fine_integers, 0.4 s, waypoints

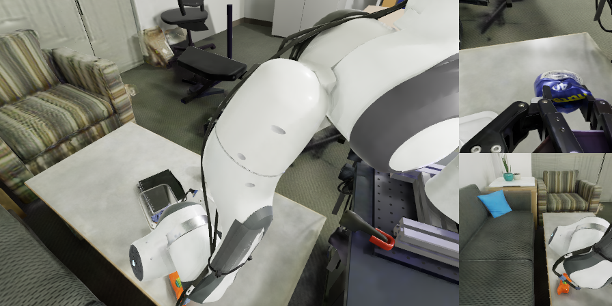R 434 95 133, -36 -79 -50, -91 42 -1, 33. Camera 307 484 777, 30 -68 -66, -91 -41 0
43399,9467,13319,11611,-18281,6820,3326

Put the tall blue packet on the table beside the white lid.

43678,12017,8731,12955,-17575,7527,3318
